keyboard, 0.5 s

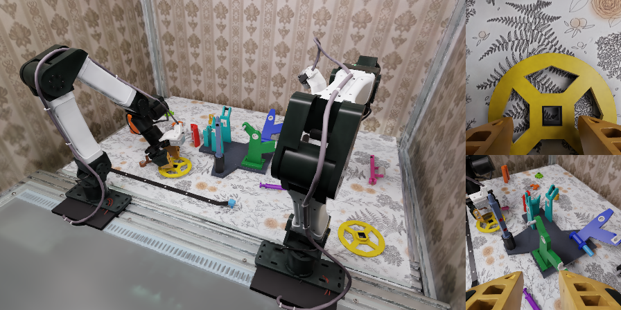R 162 325 659, -57 45 69, 76 -1 64, 27. L -209 564 767, 50 86 -11, -20 -1 -98, 52. Camera 598, 0 58 82, 100 0 0

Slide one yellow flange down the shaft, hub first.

L> d3 f10 s5 k1
